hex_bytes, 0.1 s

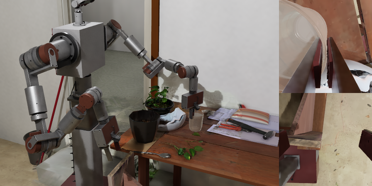R -118 778 1321, 26 96 -6, -34 3 -94, 84. L 324 830 1849, 1 100 0, -77 1 -64, 4. Camera 940, 0 34 94, 100 0 0

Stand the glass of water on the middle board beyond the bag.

800800800800800800000804805808800800800FFF
